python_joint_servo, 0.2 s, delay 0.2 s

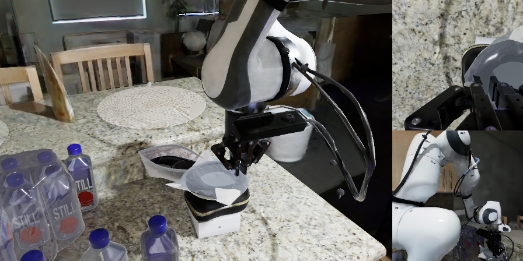R joints 36 14 -28 -143 14 155 6, 468 50 134, 0 -1 -100, 15 99 -1, 14. Camera 24 405 541, 77 -43 -47, -48 -88 0
arm.servo_j([0.622, 0.239, -0.481, -2.488, 0.244, 2.702, 0.102])
arm.gripper.move(0.014)

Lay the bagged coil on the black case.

arm.servo_j([0.603, 0.238, -0.471, -2.494, 0.260, 2.714, 0.069])
arm.gripper.move(0.054)
